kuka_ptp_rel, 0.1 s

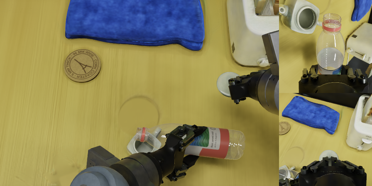R joints 49 35 -85 125 137 -26 52, 463 -121 209, 47 18 -87, 34 -94 -1, 8. L joints 56 -60 12 -129 -131 -26 -50, 369 -71 114, 51 -61 -60, 69 -11 71, 60. Camera 115 42 932, 40 2 -92, 5 -100 0

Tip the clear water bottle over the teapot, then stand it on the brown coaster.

R: PTP_REL {A1 -0.05, A2 0.03, A3 0.06, A4 0.00, A5 -0.01, A6 0.01, A7 0.03}
R: GRIP(0.0)
L: PTP_REL {A1 0.79, A2 -1.34, A3 -0.39, A4 0.30, A5 0.81, A6 -0.30, A7 -0.60}
L: GRIP(49.2)
